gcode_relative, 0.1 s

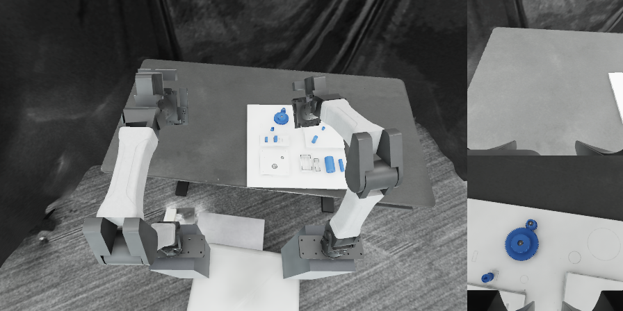R 419 -188 70, 51 7 -86, 15 -99 1, 33. L 342 248 229, 75 -1 -66, -2 -100 -1, 74. Camera -131 50 871, 47 1 -88, 1 -100 -1

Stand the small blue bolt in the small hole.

T1 G91 G1 X-1.1 Y-12.8 Z-0.1 A0.2 B-0.1 C-1.6 S33.0
T2 G91 G1 X0.0 Y0.0 Z0.0 A0.0 B0.0 C0.0 S74.0
